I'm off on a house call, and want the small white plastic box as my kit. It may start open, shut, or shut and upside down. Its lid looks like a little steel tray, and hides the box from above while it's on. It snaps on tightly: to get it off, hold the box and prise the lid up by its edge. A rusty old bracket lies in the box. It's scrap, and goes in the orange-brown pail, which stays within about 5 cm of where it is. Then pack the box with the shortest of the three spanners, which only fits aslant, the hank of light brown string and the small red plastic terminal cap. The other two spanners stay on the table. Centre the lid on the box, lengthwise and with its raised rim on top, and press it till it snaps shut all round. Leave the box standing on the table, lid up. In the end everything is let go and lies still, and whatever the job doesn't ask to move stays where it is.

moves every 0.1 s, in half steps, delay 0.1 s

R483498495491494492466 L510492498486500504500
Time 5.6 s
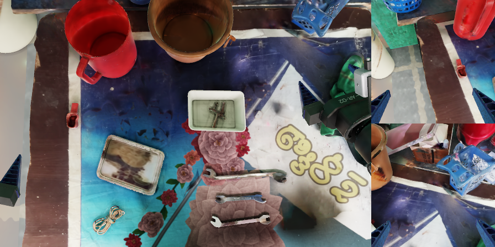C583 R575668295473559576594499534104e612638183 L418670257516560578598501480103e406640141

R467498489482486484466 L520484499471502506500
R434490481471474472481 L544464499453508514500
R412492473459466461500 L558458495434508517500
R399488469457470462500 L573466493447508517500
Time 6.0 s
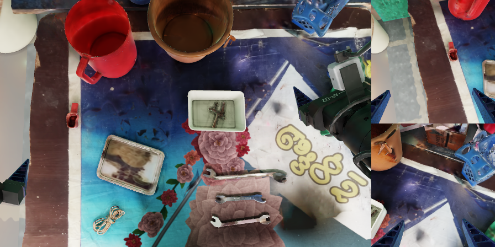C583 R565668291475576560588492546071e612633198 L425667254513582556598498479103e394634161

R402496466455480466500 L581484486458506514500e481414673
R397504460455506479500 L599504473471506509500e511442635
R399510454455532487500e392468616 L599514470479504508500
R402514451458534490500e409446591 L607522464481506507500
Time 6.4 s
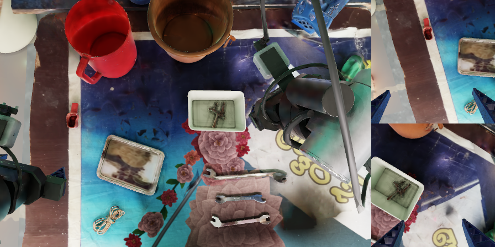C583 R544669282489595529586494551071e597625229 L443665250507595530597500478103e390620197

R414516456461532490500 L606522465482506505500e562488602
R441512470473522492500 L575516476488504505500e543476572
R465508482483514495500e462472525 L543508487495502503500
R485504492491508498500e485480514 L521504494
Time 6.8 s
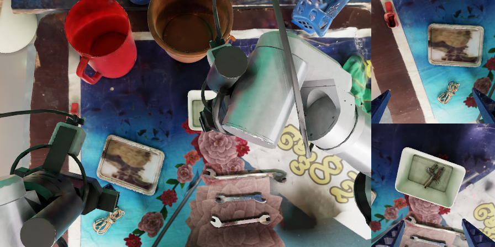C583 R528672273498600506594500534071e582617242 L461669243505598519597500476103e400620214

L504502498
hold
hold
R502518507499514499464
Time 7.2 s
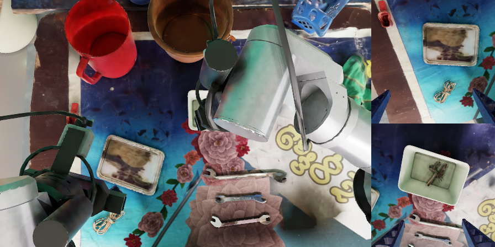C583 R527672273498600504595500532071e580615243 L463669243505598519597500475103e402620216

R504536514497530497464
R507564525496552496479
R508584534494570495500e482506503
R509592532493572496500e478504504
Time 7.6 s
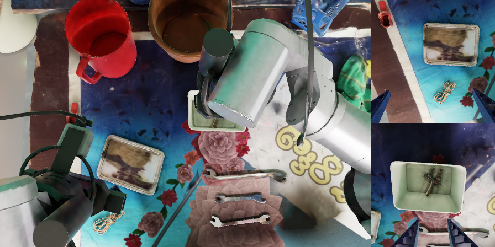C583 R527681277501600502600499503035e577618243 L463669243505598519597500475103e402620216

R514586536494568495500
R508588521496540496500
R506592505497510497500
R505574497
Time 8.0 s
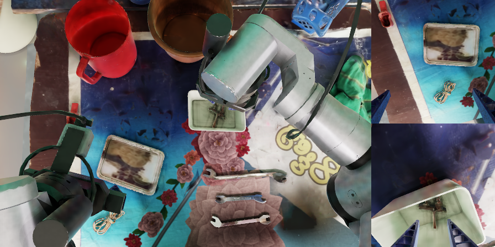C583 R528699283503600498594497466035e572621243 L463669243505598519597500475103e402620216

R505554497
R503540500
R503534497
R503518497
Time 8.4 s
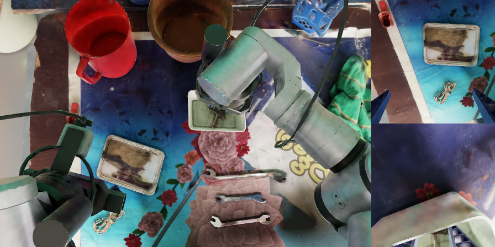C583 R529710283503600498594496466035e569626242 L463669243505598519597500475103e402620216

R503506497
hold
hold
R503502500500500500465
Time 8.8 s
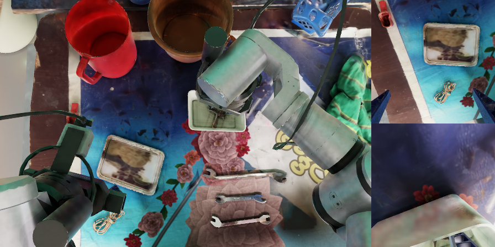C583 R529711283504600498594496466035e569626241 L463669243505598519597500475103e402620216

R503502500500500500465
R500502500500500500477
R500502500500500500477
R501502501500500500477
hold
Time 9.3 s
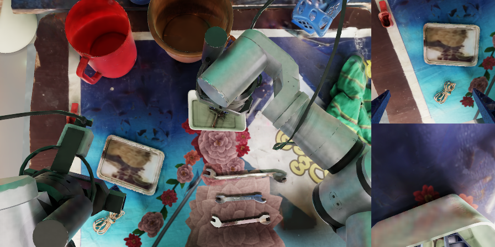C583 R529711283504600498594496466024e569626241 L463669243505598519597500475103e402620216

hold
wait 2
R500488503
R499474504501502501490
R498442509
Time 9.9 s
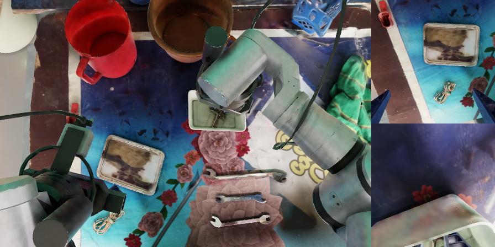C583 R529711283504600498594496466024e569625242 L463669243505598519597500475103e402620216

R495418512
R492394525504496501490
R491380532507494501490
R482380559524480503490
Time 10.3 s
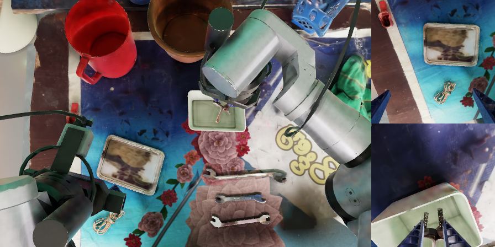C583 R529694285504600499594496467024e572619244 L463669243505598519597500475103e402620216

R477392581538466502490
R469406593543462503490
R462416597543462503490e501450511
R452438602544460502490e493466507
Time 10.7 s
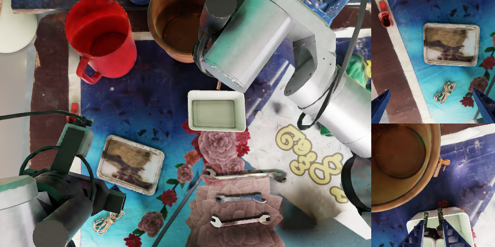C583 R524673302499597525599504490024e573609247 L463669243505598519597500475103e402620216

R445456604545458500490
R441474597541460502490
R439480599541464502490
R456488571528476501490
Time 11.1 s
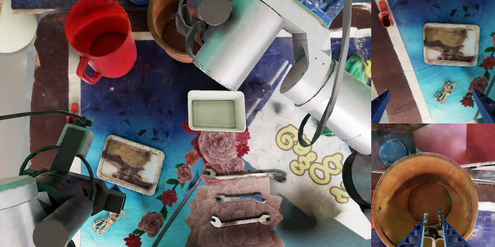C583 R513664325486583553598503521024e571606248 L463669243505598519597500475103e402620216

R473494543516484500490
R489494522508492499490
R496496504
R497496500
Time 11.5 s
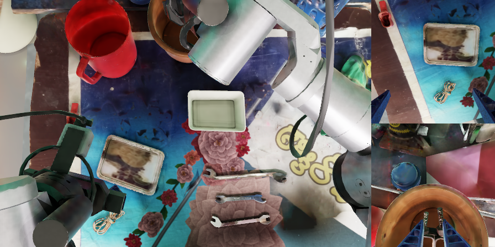C583 R508664333480577560595500531024e569607248 L463669243505598519597500475103e402620216

R497496500
hold
R497496500
hold
hold
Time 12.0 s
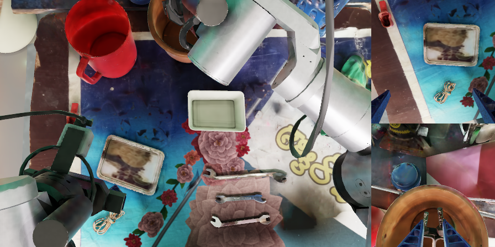C583 R508663333480577561595500531024e568608248 L463669243505598519597500475103e402620216

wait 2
R496524504
R492548509
R495578512
R500592516
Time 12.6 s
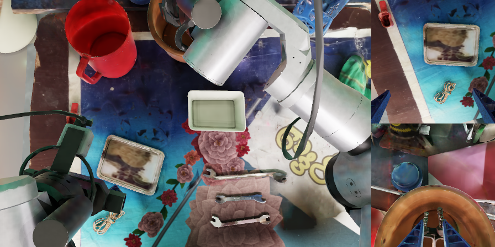C583 R506669334479576561595500532024e566610248 L463669243505598519597500475103e402620216

R502600513
R504598514
R504582511
R506566511
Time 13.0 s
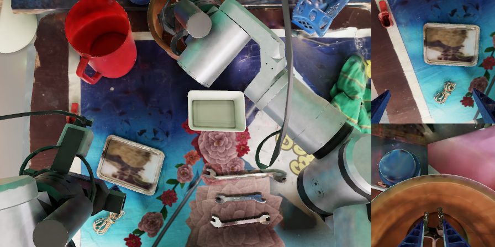C583 R505688337479577561595500532024e558618246 L463669243505598519597500475103e402620216

R505548510
R504540504
R506522502
R504508501
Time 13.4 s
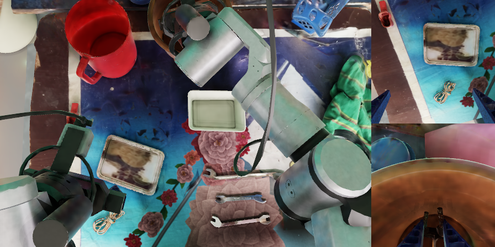C583 R505697338480577561595500532024e551621245 L463669243505598519597500475103e402620216

hold
hold
hold
hold
R500500500499500501514 L491512519
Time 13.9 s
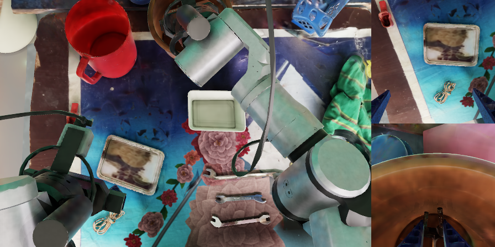C583 R505698338480577561595500532024e551621244 L463669243505598519597500475103e402620216

R500500500499500501509 L485526538503498500500
R500500500501500501506 L470548564504494498500
L460564585506494500500e479484484
R505476494 L456568586506490500500e485484492
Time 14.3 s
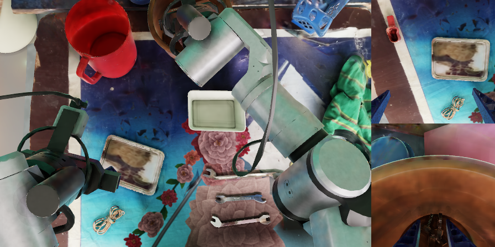C583 R505697339479577561595501532032e552620245 L458676254505597522597500476103e400621214

R508448491 L459562586507492501500
R505406486 L472546558503494500500
R500376479 L484530534
R493374472497502503500 L494514516
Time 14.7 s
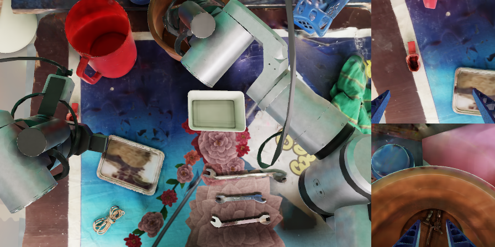C583 R507685336480578560595500531032e560616246 L451687269504596526598501481103e399620213

R488390460493506505500 L499504504
R471432424474528509500
R457466392457548513500
R443482377451552513500
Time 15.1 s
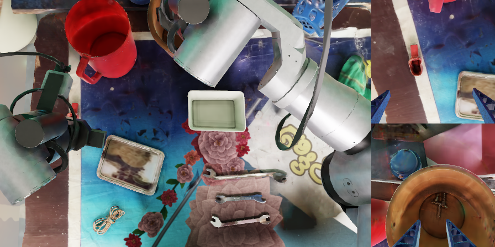C583 R504667323486585550599508514032e563607249 L450688270503597526598501482103e399620213

R451482380453554511500
R451486380453554511500e449500497
R451490380451554513500e459504495
R451500380453552514500
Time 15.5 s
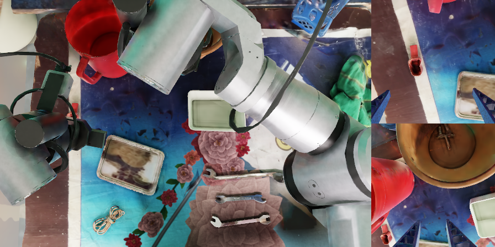C583 R494664296492598520594514469032e552606249 L450688270504596526598501481103e399620213

R457510385455550511500
R459528384471530509500
R459538386486514504500e519538493
R459552384490508502500e518534492
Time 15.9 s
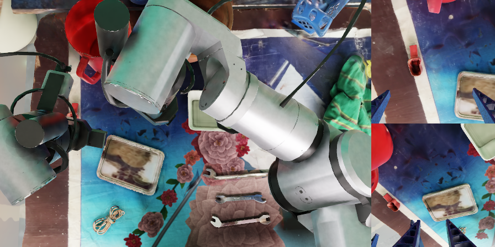C583 R484668272487599496579508439032e549612247 L450688270504596526598501481103e399620213

R468562391493506502500
R469568387490508502500
R463566385490508502500
R463566385490508502500e496538483
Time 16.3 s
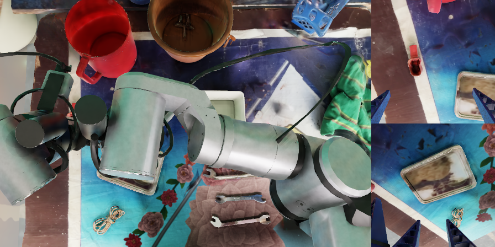C583 R476680249485598491574505433032e551621244 L450688270504596526598501481103e399620213

R463566385492508503500e495534482
R471564391492508503500
R469560393490508502500
R478542422492506501500
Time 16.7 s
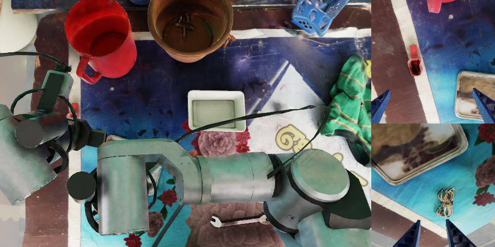C583 R468693226482597486568502427032e548629240 L450688270504596526598501481103e399620213

R487526448
R494514479
R499504489e502494504
Re505492507
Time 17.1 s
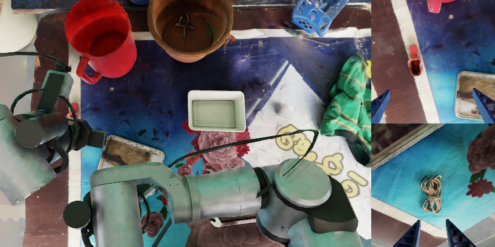C583 R466698217482597483567499426032e546634236 L450688270504596526598501481103e399620213

hold
hold
hold
hold
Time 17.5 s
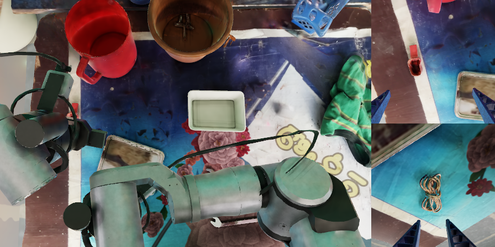C583 R466698217482597483567500426032e546633237 L450688270504596526598501481103e399620213

hold
hold
hold
R499522499500498500512
R497544497500496500512
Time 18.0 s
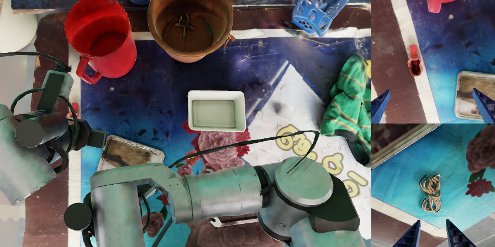C583 R466699217482597483567500426035e546633237 L450688270504596526598501481103e399620213

R500556494500498500506
R500556497
R501544496
R501532499e494498500
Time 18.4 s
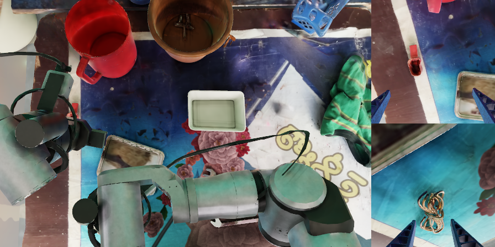C583 R465709217481597484568501427043e546636234 L450688270504596526598501481103e399620213

R499516499e496492504
R503504503
hold
hold
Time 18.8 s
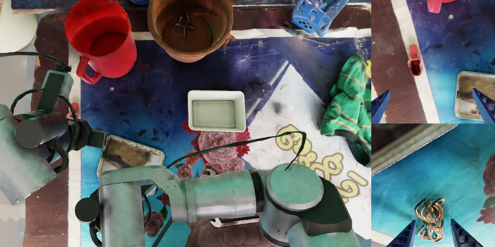C583 R465712216481597483568501427043e546636234 L450688270504596526598501481103e399620213

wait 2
R500502500499500499460
R500502500499500499460
R501500501500500500471
R500500500500498500483
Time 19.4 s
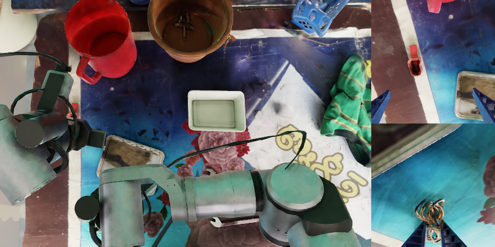C583 R465712217482597483568500427018e546636235 L450688270504596526598501481103e399620213

R500498500500498500483
R500500500500500500483
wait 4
R500488500
R500476500
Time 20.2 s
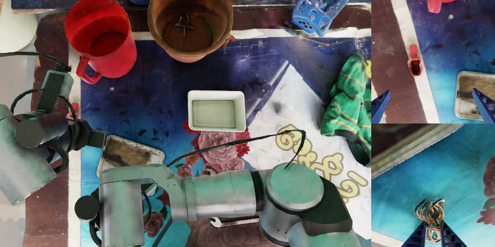C583 R465712217482597483569500427017e546636235 L450688270504596526598501481103e399620213

R505452510500502500490
R514434518499506501490
R541448550497516500490
R570468575496526499490
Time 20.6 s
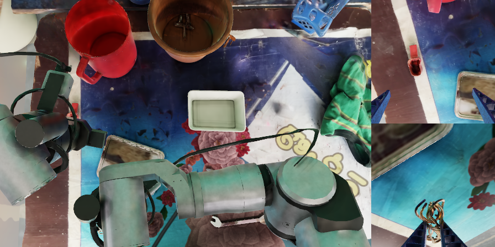C583 R469703220482597482566499425017e550632238 L450688270504596526598501481103e399620213

R586478590494532498490
R586478584493530499490
R585478588493530499490
R585478588493530499490
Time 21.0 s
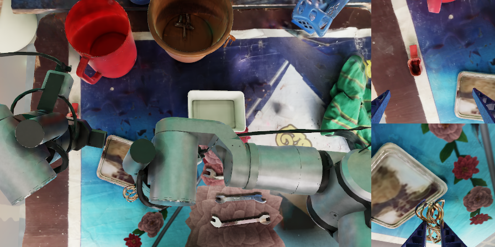C583 R487698238480596482548494413017e568628240 L450688270504596526598501481103e399620213

R588480591494532498490
R588482591494532498490
R588482591494532498490
R589482592493532496490
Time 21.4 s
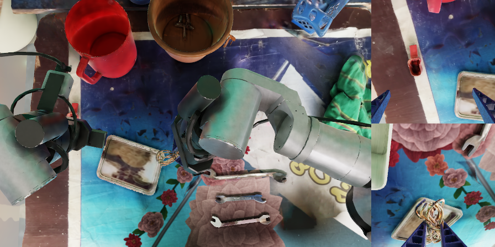C583 R505694256478596482527488405017e581623240 L450688270504596526598501481103e399620213

R585482588494530498490
R579480586496530499490
R555484562496522499490e507492501
R535490542499514499490e500500500
